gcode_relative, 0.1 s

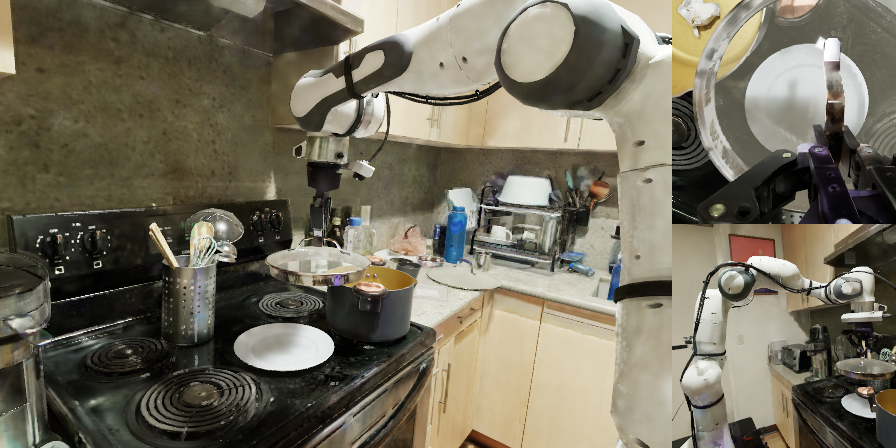R 597 -189 263, 2 2 -100, -48 88 1, 15. Camera 86 464 441, 57 -80 -17, -81 -59 6

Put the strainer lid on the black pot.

G91 G1 X-2.0 Y-14.1 Z-0.1 A0.0 B-0.2 C-0.1 S0.0
